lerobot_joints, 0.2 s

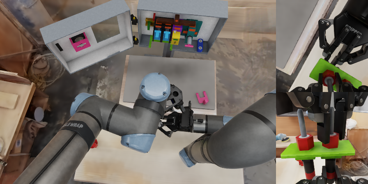R joints -55 -147 -121 67 138 -17, 429 55 945, 9 97 -24, 100 -9 1, 16. L joints -107 -98 -115 -57 90 47, 429 60 1015, 0 0 -100, -90 -44 0, 24. Camera 247 80 1769, 35 5 -94, 5 -100 -3
{"right_j1.pos": -54.6, "right_j2.pos": -147.0, "right_j3.pos": -121.4, "right_j4.pos": 67.5, "right_j5.pos": 137.6, "right_j6.pos": -16.6, "right_grip.pos": 19, "left_j1.pos": -107.1, "left_j2.pos": -98.2, "left_j3.pos": -114.9, "left_j4.pos": -56.8, "left_j5.pos": 90.1, "left_j6.pos": 46.7, "left_grip.pos": 27}

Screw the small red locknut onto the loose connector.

{"right_j1.pos": -54.6, "right_j2.pos": -147.0, "right_j3.pos": -121.3, "right_j4.pos": 67.5, "right_j5.pos": 137.6, "right_j6.pos": -16.6, "right_grip.pos": 0, "left_j1.pos": -107.1, "left_j2.pos": -98.2, "left_j3.pos": -114.9, "left_j4.pos": -56.8, "left_j5.pos": 90.1, "left_j6.pos": 46.3, "left_grip.pos": 42}
